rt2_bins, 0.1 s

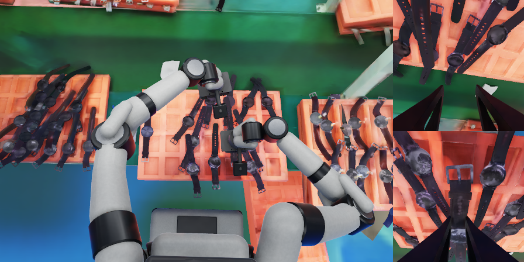R 353 -106 111, 9 1 -100, -10 99 0, 19. L 519 -24 160, 13 4 -99, -24 97 1, 45. Camera 53 15 1171, 31 1 -95, 4 -100 1

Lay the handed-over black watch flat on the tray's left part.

0 130 137 130 129 128 130 224 128 128 127 128 128 128 126
